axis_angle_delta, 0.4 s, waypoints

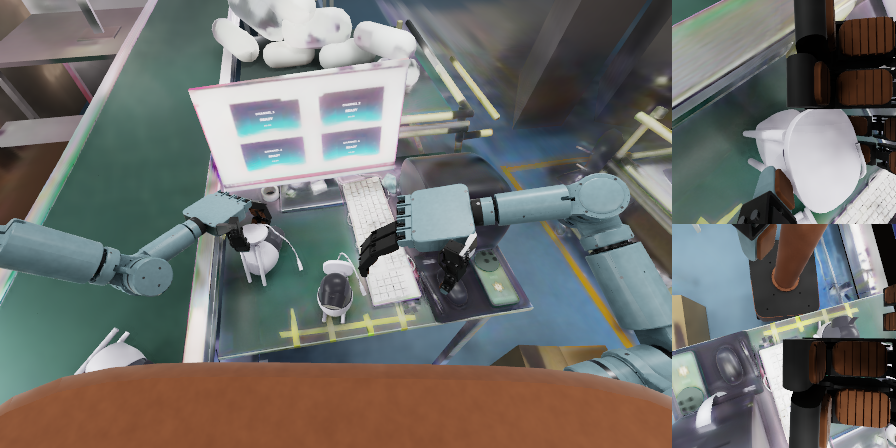R 348 -133 276, -18 -24 -95, -50 -81 30, 122, tips -78 -50 122, -115 -188 106, -89 -199 102, -14 -81 61, 5 -92 52. L 521 225 133, -22 -12 -97, 97 -12 -21, 65, tips -68 70 109, -88 152 115, -62 157 114, -12 82 61, 8 91 52. Base. Camera 62 3 775, 62 2 -79, 1 -100 -1

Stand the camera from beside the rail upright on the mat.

right position: 0.0 0.1 0.1; rotation: 0.36 0.23 0.90 0.3; gripper: 12.3; thumb: 0.0 -0.1 0.0; index: 0.0 0.1 0.1; middle: 0.1 0.2 0.1; ring: 0.0 0.0 0.1; little: 0.0 0.0 0.0
left position: -1.0 -0.4 0.2; rotation: 0.00 0.01 -1.00 10.1; gripper: 1.8; thumb: 0.0 0.0 0.0; index: 0.0 0.0 0.0; middle: 0.0 0.0 0.0; ring: 0.0 0.0 0.0; little: 0.0 0.0 0.1
base: 0.0 0.0 0.0
